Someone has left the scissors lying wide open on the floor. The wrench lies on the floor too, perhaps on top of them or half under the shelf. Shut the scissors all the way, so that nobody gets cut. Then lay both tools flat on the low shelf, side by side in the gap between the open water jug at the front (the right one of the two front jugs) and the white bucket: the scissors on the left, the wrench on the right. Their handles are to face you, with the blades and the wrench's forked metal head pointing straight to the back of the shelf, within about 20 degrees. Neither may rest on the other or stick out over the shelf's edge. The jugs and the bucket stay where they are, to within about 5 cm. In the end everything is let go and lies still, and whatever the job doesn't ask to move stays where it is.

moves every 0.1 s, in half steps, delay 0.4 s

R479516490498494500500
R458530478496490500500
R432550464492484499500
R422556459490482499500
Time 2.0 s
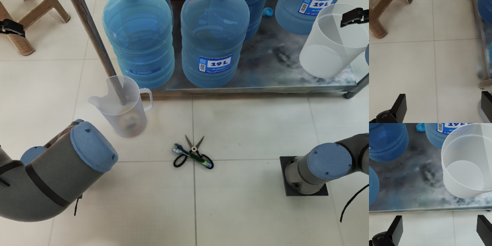C565 R626650408498586550600503498088 L353656407500589546600500500088

R407568450488476497494
R399574447488474499494
R392578443488474497492
R392580443488474497500
R390580442488474495495
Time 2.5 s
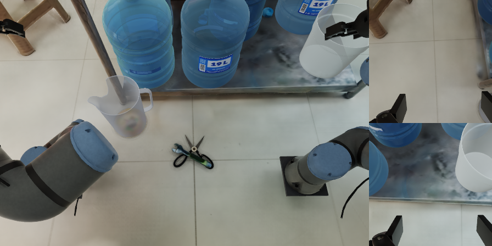C565 R612661401493589544599503510087 L353656407500589546600500500088

R392580441488474495500
R390578442489474495495
R392578443489472495500
R390580444489472495495
R392580443487474493500
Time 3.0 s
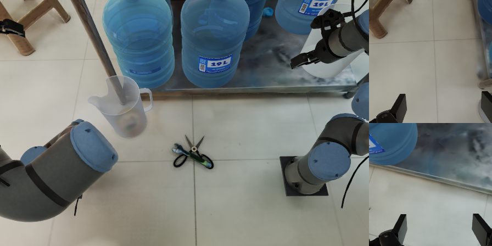C565 R584681386487594532594502533077 L353656407500589546600500500088

R392580441489474493495
R390580442489474493500
R390580442489472493495
R390580442489474491500
R392580441491472491495
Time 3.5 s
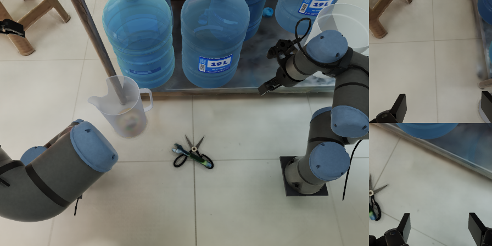C565 R562697375486597521587502550071 L353656407500589546600500500088

R392582443491472491500
R392582443491472491495
R392582443491474489500
R392578441493474489500
R392580443493472489500
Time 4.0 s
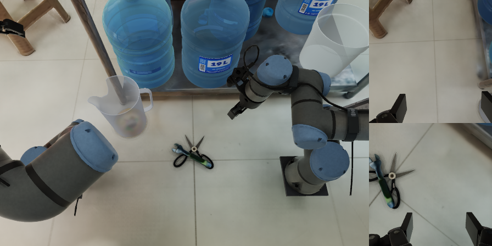C565 R537715361488599511574501568063 L353656407500589546600500500088

R399586447493474491500
R407594452493476493500
R428598462495482492495
R443598469497486494495
R462594479498492496495
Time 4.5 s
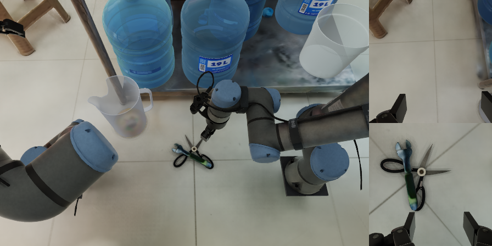C565 R513734348496600503558500582061 L353656407500589546600500500088

R472590484498494498500
R483578493
R492570497
R498554498
R500546498
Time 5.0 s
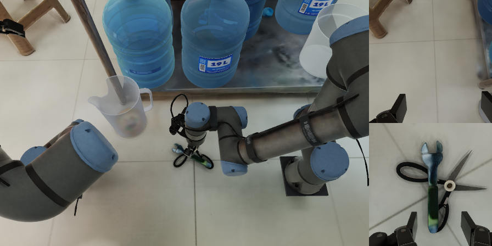C565 R500757342499600500549500587056 L353656407500589546600500500088

R500526498
R500512500
hold
hold
R500510502
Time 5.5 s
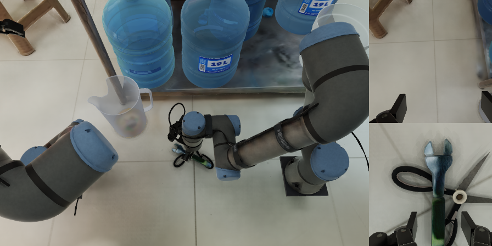C565 R499768341500600500549500587056 L353656407500589546600500500088

R498520502500498500500
R498532504
R498534504
R498532504
R498530504
R498526502
R498522502
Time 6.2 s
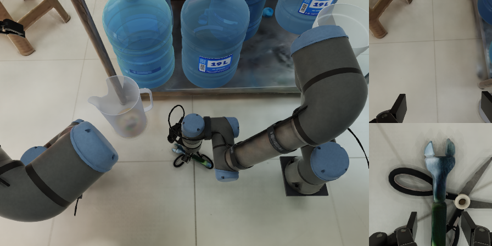C565 R499772342500600500548500588056 L353656407500589546600500500088

R500518500
R500516500
R500510500500500500478
R500504500500500500478
R500500500500500500460
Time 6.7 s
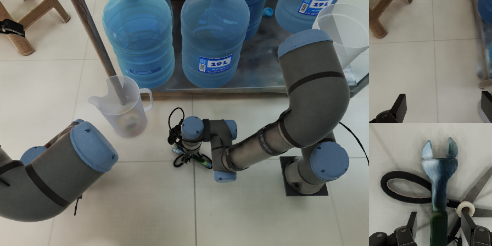C565 R499777342500600500548500588056 L353656407500589546600500500088

R500500500500500500463
R500500500500500500468
R500500500500500500478
R500500500500500500478
R500500500500500500478
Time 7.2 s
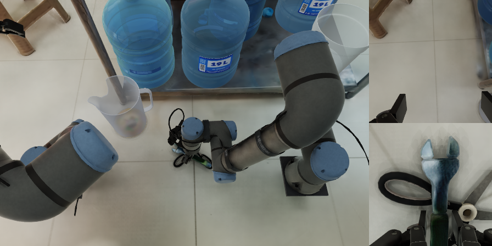C565 R499779342500600500548500588023 L353656407500589546600500500088

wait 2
R504472502
R506444501500502500490
R528416501500512500490
R546410500500524500490
R582410501500540500490
R603414503500548500490
R620426517500552500490
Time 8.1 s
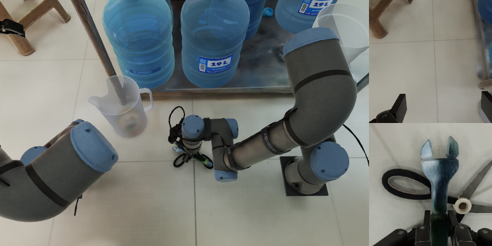C565 R500771342500600500550500587023 L353656407500589546600500500088

R621432529500550500490
R621450553500546500490
R621460569500540500490
R614478588500532500490
R609486595500528500490
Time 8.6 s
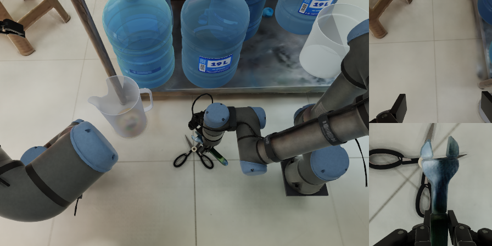C565 R523753345500600500577500564023 L353656407500589546600500500088

R606494601500524500490
R604496601500524500490
R604498603500522500490
R604498603500522500490
R602496605500522500490
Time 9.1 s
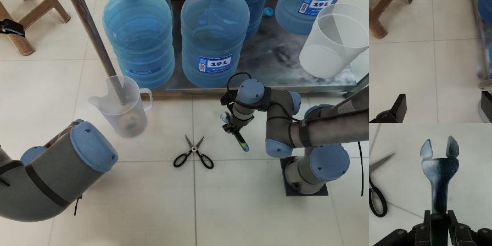C565 R552747366500600500592500540023 L353656407500589546600500500088

R600496605500524500490
R596496610500522500490
R594498612502520500490
R587498619502518502490
R581500621500518500490
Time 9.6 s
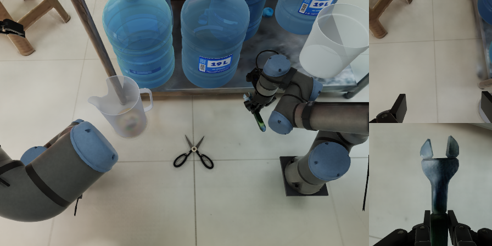C565 R575747390501600499597500523023 L353656407500589546600500500088

R570500626500516500490
R564502627500514500490
R553502624500510500490
R545502618500508500490
R538502607500506500490
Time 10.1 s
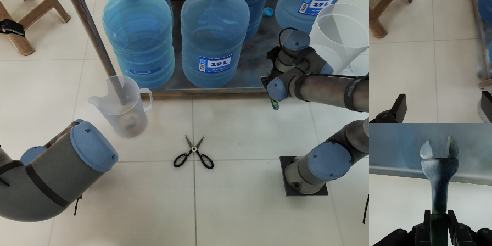C565 R592746414500600500600500510023 L353656407500589546600500500088

R535502601500508500490
R530504590500506500490
R526506582500506500490
R522518564
R519526555
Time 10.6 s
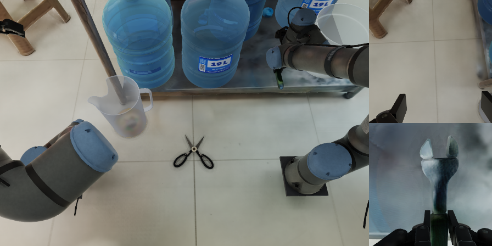C565 R603747440500600500600500503023 L353656407500589546600500500088

R511536533500502500490
R506536524
R503532510
R503524506
R500512502
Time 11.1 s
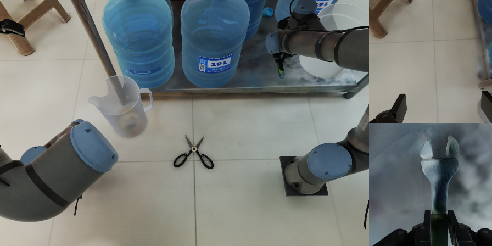C565 R608752455500600500600500500023 L353656407500589546600500500088

R500506500
hold
hold
R502500500500500500522
R502500500500500500522
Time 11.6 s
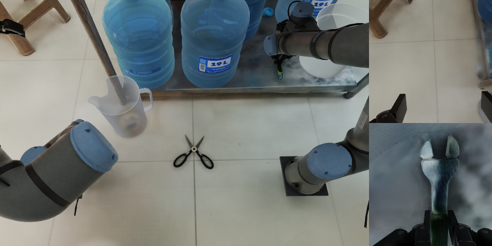C565 R608756456500600500600500499023 L353656407500589546600500500088

R500498500500500500522
R500498500500500500512
R500470496
R497442494
R485426467
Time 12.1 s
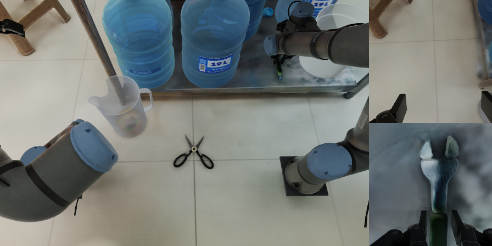C565 R608756456500600500600500499044 L353656407500589546600500500088

R474434440
R461462397500502500507
R455486378500502500507
R450504364500502500510
R450502364
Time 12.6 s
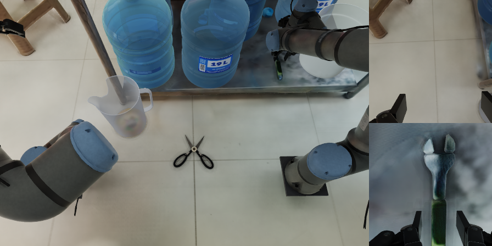C565 R606746451500600500600500499044 L353656407500589546600500500088

R448504364500502500507
R446504366
R436506369502502500507
R430506372
R419510381502502500505
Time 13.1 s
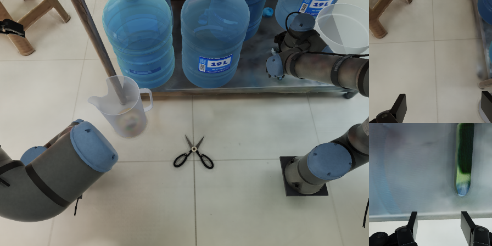C565 R595745421500600499600500498055 L353656407500589546600500500088

R411514388
R398518397
R393518405
R384522416
R379524423500502502500
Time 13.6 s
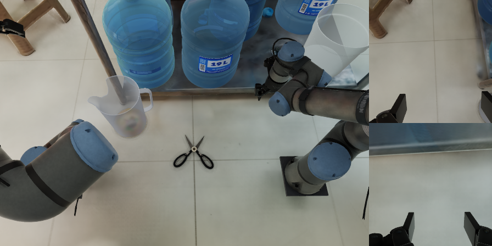C565 R578747392501600500600499497064 L353656407500589546600500500088

R373526433
R370526439
R366526444
R366526444500502500500
R368526444
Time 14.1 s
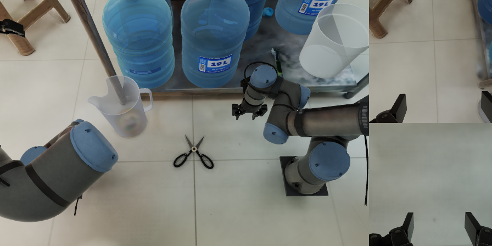C565 R552752373500600500600500496064 L353656407500589546600500500088

R373524445
R385528450
R394532455500502500500
R417546465
R431556472
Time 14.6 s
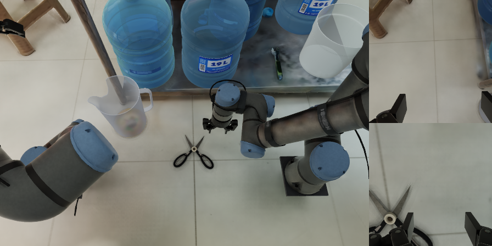C565 R519759359500600500600500495064 L353656407500589546600500500088

R460562482
R473562488
R489554495
R494546499
R498524500
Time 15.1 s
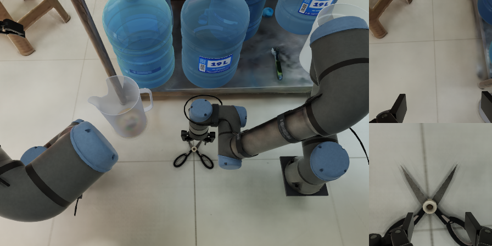C565 R503769352500600500600500494064 L353656407500589546600500500088

R500510500
hold
hold
R502510500
R502518500
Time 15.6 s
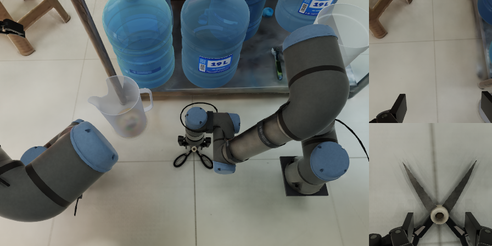C565 R502777352500600500600500494064 L353656407500589546600500500088

R502524500
R502524500
R502520500
R500516500
R500508500
R500506500
hold
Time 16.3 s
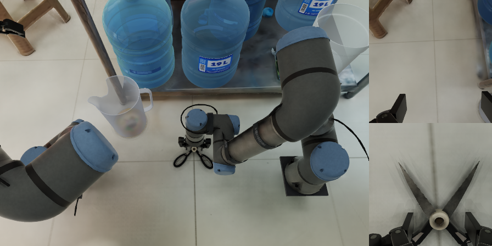C565 R502782352500600500600500494064 L353656407500589546600500500088

hold
hold
hold
R500500500500498500493
R500498498500498500493
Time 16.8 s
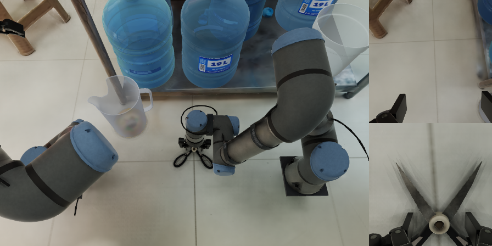C565 R502783352500600500600500494064 L353656407500589546600500500088

R500498498500498500487
R500498498500500500493
R500496496500500500487
R499496494500500500493
R499496494500500500487
R500496496500500500493
R499496494500500500487
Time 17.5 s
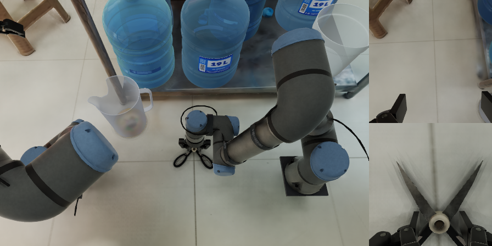C565 R502783351500600500600500495047 L353656407500589546600500500088

R500500500
R500500500
R500498504500500500507
R500496500500500500507
R500498500500500500506
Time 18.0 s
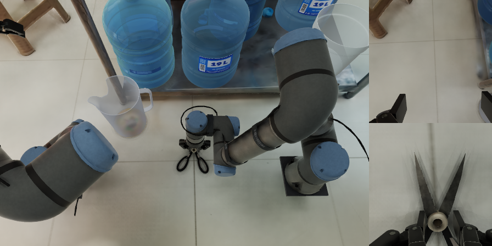C565 R502782350500600500600500495030 L353656407500589546600500500088

hold
hold
R500496500500500500494
R500496500500500500494
R500496498500500500464
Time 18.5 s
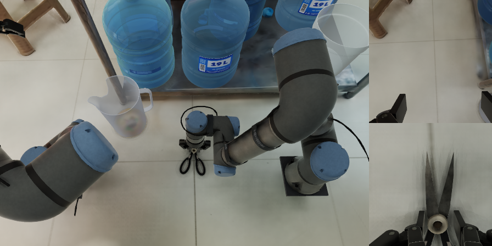C565 R503782350500600500600500495037 L353656407500589546600500500088

R500498498500500500470
R500498496500500500472
R500500498500500500479
R500500498500500500479
R500500500500500500479
hold
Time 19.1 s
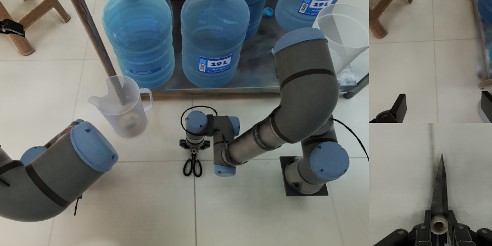C565 R502781350500600500600500495022 L353656407500589546600500500088

hold
R504472502
R508442503
R540426516
R569432528
R608450542500496500490
R625462549
R640472556
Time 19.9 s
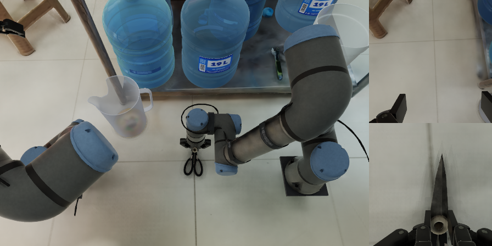C565 R504773351500600500600500495022 L353656407500589546600500500088

R638472556500496500490
R636470558
R634468560500494500490
R631460568
R627458573500494500490
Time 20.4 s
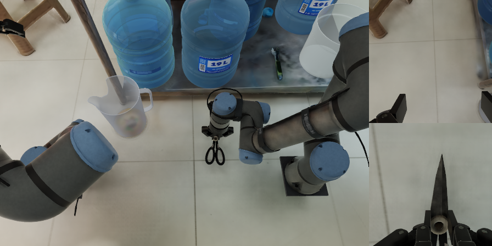C565 R532764362500600500600500497022 L353656407500589546600500500088

R614450584500494500490
R605446591500492500490
R584448611
R571458622500496500490
R553474638
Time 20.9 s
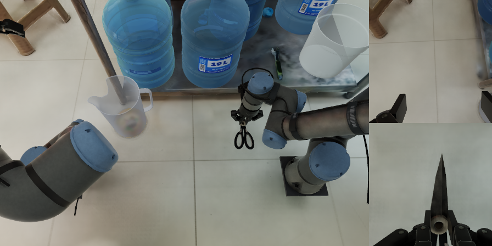C565 R562756378500600500600500502022 L353656407500589546600500500088

R543484641
R529496646
R523500646
R517504641
R516504635
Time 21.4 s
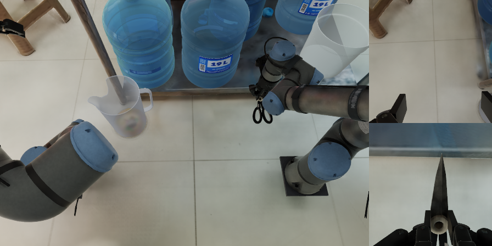C565 R578747409500600501600500505022 L353656407500589546600500500088

R513506619
R512506613
R511506597
R510506593
R508518572
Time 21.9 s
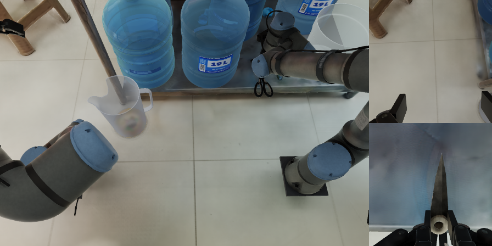C565 R582747438500600501600500505022 L353656407500589546600500500088

R508528564
R505538538
R502540526
R501536508
R500530504
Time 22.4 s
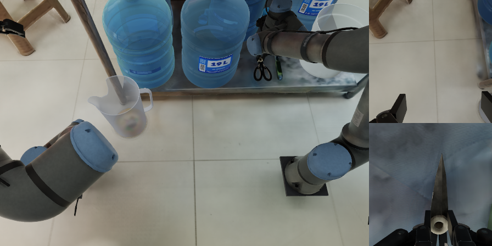C565 R584751458500600500600500505022 L353656407500589546600500500088

R500514502
R500508500
hold
hold
R500502500498498500522
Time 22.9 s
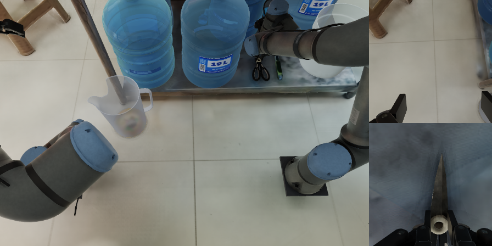C565 R584757460500600501600500505022 L353656407500589546600500500088

R500500500498498500522
R500498500500498500522
R500498500500500500513
R500468498
R500438498
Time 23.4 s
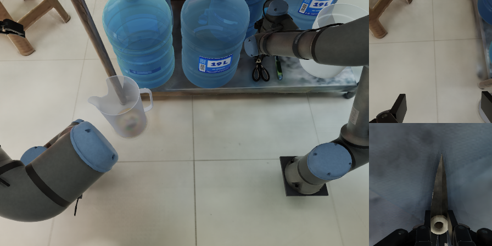C565 R584757460500600500600500506031 L353656407500589546600500500088

R505406484506500501500
R509396469510500501500
R522396430522500502500
R528404405528500501500
R535418380534500501500
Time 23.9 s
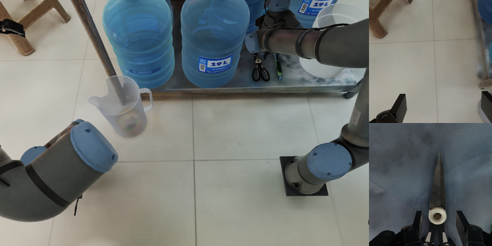C565 R584748459500600500600500505044 L353656407500589546600500500088

R535424378534500501500
R534434382534500501500
R530438393532500503500
R526448409526498502500
R523454418524498502500
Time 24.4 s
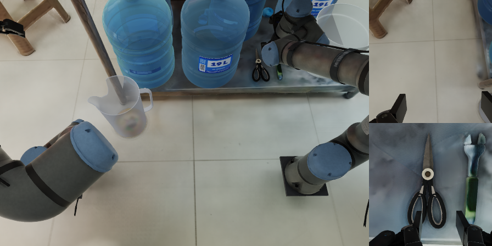C565 R591727438499598522600500505044 L353656407500589546600500500088

R518466434518500500500
R517470444516500501500
R509484471508500499500
R505494486
hold
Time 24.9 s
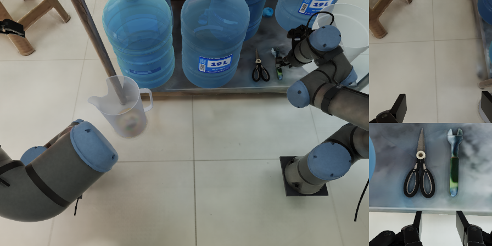C565 R597715417498591542600500505044 L353656407500589546600500500088

hold
hold
hold
hold
hold
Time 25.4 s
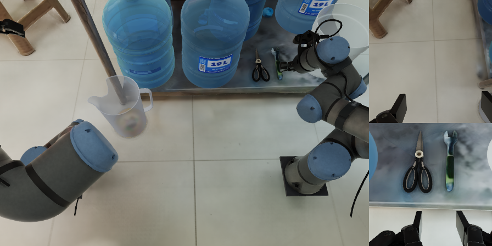C565 R598713413498589545600500505044 L353656407500589546600500500088

hold
hold
hold
hold
hold
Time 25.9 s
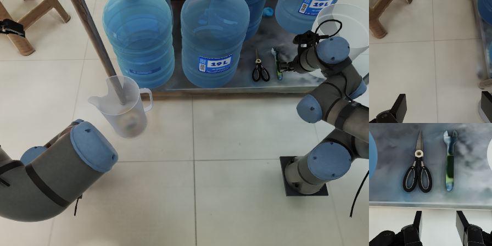C565 R598713413498589545600500505044 L353656407500589546600500500088

hold
hold
hold
hold
hold
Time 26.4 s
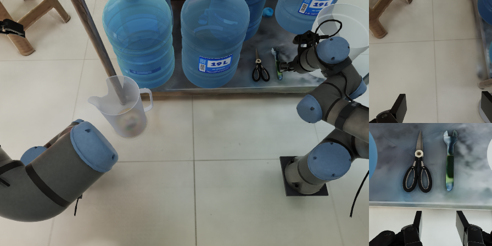C565 R598713413498589545600500505044 L353656407500589546600500500088

done
